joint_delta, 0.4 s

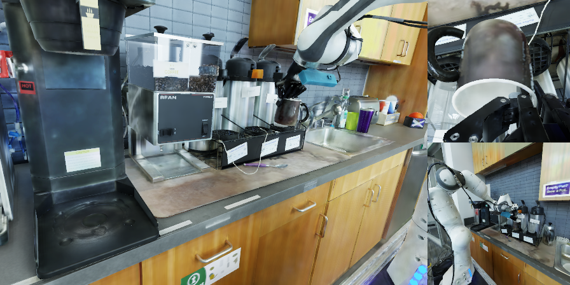R joints -6 -17 -9 -143 1 158 -2, 539 -145 238, 51 -9 -86, 26 97 5, 11. Camera -32 623 345, 75 -60 -29, -61 -79 6

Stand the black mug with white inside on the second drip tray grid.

R516561525590488459531489
